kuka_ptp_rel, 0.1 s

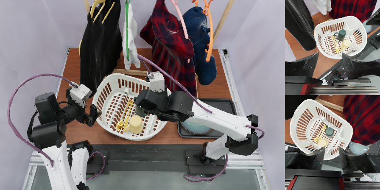R joints 73 87 98 -71 39 46, 181 -18 296, 71 18 -68, 26 -97 2, 52. L joints 18 37 66 -70 44 31, 156 240 305, 72 -51 -47, -57 -82 0, 86. Camera -151 30 965, 48 0 -88, 1 -100 1

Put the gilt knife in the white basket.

END
